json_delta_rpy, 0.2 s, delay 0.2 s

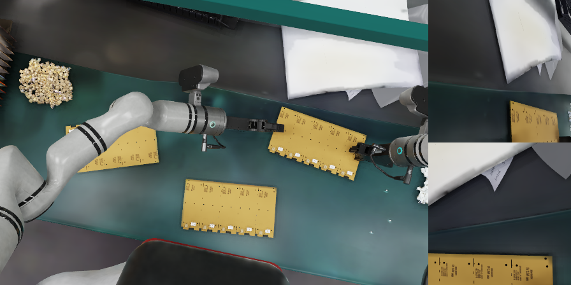R 331 -307 15, 3 22 -98, -14 -96 -22, 0. L 351 -99 44, 18 -84 -52, -8 -54 84, 36. Camera 161 -8 849, 16 3 -99, 19 -98 0

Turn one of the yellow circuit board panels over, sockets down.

{"right": {"position": {"x": 0.1, "y": -0.2, "z": -2.7}}, "left": {"position": {"x": -1.1, "y": 0.1, "z": -0.9}}}
